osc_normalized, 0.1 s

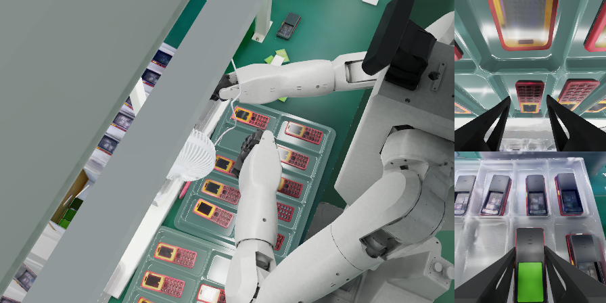R 689 -120 95, 72 -5 -69, -4 -100 2, 49. L 418 10 35, 27 0 -96, -4 100 -1, 63. Camera 136 723 1604, 20 -42 -89, -91 -42 0

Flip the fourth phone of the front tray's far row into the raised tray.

[0.006, 0.000, -0.037, 0.004, 0.000, 0.001, 0.34, 0.003, -0.005, -0.035, 0.000, 0.000, 0.000, -0.42]
